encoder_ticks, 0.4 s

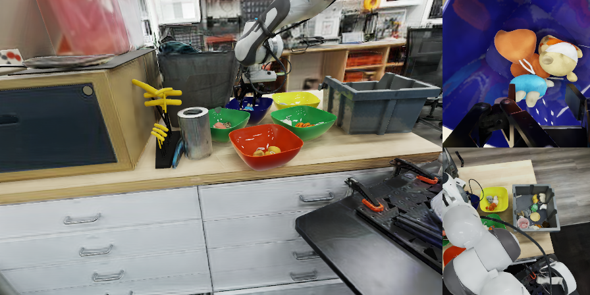R joints 6 52 -1 -77 0 140 15, 784 71 69, 18 1 -98, 19 98 5, 58. Camera -98 578 398, 82 -33 -47, -41 -91 -7
2113,2638,2038,1174,2047,3642,2218,58

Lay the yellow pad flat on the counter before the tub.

2094,2471,2035,1067,2052,3568,2189,84
